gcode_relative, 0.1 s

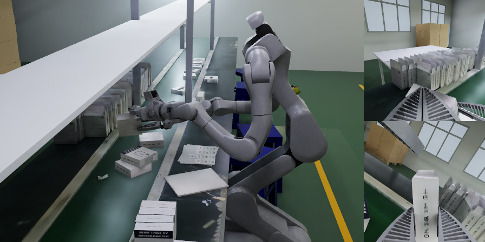R 546 -115 139, 96 19 -21, 27 -85 46, 43. L 566 -37 235, 74 -63 -24, -64 -76 0, 0. Base. Camera 127 1742 848, 10 -93 -34, -99 -11 0

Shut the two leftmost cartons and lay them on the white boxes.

T1 G91 G1 X-3.5 Y-3.1 Z-1.3 A-1.9 B-0.5 C0.3 S39.7
T2 G91 G1 X-2.9 Y5.1 Z1.8
